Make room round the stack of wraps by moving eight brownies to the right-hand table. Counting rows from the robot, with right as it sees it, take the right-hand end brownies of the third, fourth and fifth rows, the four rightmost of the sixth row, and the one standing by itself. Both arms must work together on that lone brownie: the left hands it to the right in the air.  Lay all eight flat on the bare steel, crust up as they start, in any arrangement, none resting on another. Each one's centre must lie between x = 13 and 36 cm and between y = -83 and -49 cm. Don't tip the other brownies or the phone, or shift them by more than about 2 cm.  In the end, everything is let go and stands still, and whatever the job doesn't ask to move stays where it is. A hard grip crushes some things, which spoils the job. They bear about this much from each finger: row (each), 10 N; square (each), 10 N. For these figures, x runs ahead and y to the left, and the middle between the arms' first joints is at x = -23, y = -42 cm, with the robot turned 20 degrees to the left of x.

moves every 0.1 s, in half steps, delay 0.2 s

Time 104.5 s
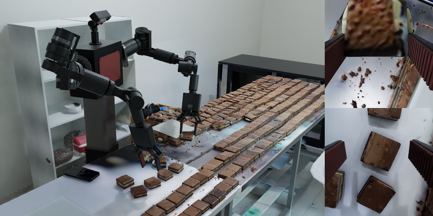C520 R490693584520597513584489447073e408566543 L531693666488588455404500527066e541612787

R613488669515478495500e623570538
R594488681521482499500e613580546
R574486679523486500500e597582550
R554486672526488501500e580582550
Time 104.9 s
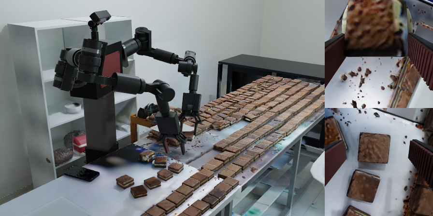C520 R516689615521595524591489461073e434577549 L531693666488588455404500527066e541612787

R540484649524492502500e561576546
R526486623521496505500e547566540
R516488590517496505500e533550533
R507492555511498502500e517530517
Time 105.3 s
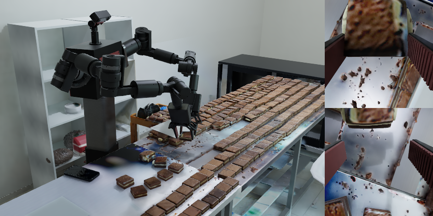C520 R527685648518589541594496467073e449592558 L531693666488588455404500527066e541612787

R504498522e505512507
R499500504
hold
hold
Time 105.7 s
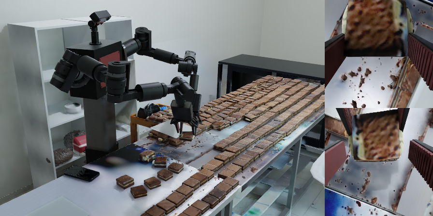C520 R529684657516587547595500467073e453598562 L531693666488588455404500527066e541612787

hold
R501508502500498500507
R501514504500498500507
R499516504500498500506
R499514503
R499512503
